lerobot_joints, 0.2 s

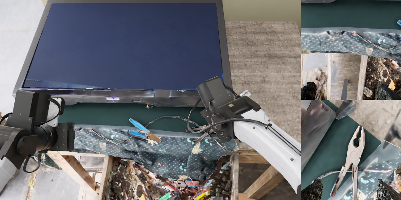R joints 27 106 80 -44 16 79, 394 -161 106, 41 -11 -90, -76 -59 -28, 61. L joints -9 73 67 -56 -4 -8, 305 277 195, 46 0 -89, 0 -100 0, 67. Camera 11 -10 873, 51 6 -86, 4 -100 -5
{"right_j1.pos": 27.2, "right_j2.pos": 105.9, "right_j3.pos": 80.1, "right_j4.pos": -44.2, "right_j5.pos": 16.3, "right_j6.pos": 79.0, "right_grip.pos": 64, "left_j1.pos": -8.7, "left_j2.pos": 73.5, "left_j3.pos": 66.6, "left_j4.pos": -55.9, "left_j5.pos": -4.0, "left_j6.pos": -8.3, "left_grip.pos": 71}

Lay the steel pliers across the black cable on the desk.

{"right_j1.pos": 25.8, "right_j2.pos": 93.0, "right_j3.pos": 73.5, "right_j4.pos": -50.2, "right_j5.pos": 15.1, "right_j6.pos": 56.4, "right_grip.pos": 72, "left_j1.pos": -8.7, "left_j2.pos": 73.5, "left_j3.pos": 66.6, "left_j4.pos": -55.9, "left_j5.pos": -4.0, "left_j6.pos": -8.3, "left_grip.pos": 72}
